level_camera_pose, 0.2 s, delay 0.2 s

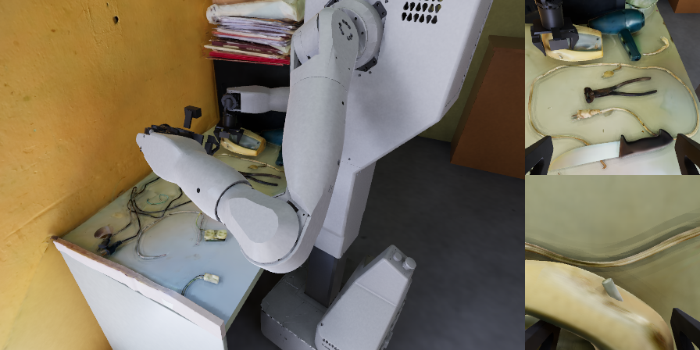R -155 711 1272, -10 99 1, -99 -10 14, 79. L -179 489 867, 43 47 77, 88 -1 -48, 89. Camera 770, 0 57 82, 100 0 0
R461678568490599501401490514079 L455622467543547577588499452089

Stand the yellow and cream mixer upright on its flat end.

R460680570488599502402488516039
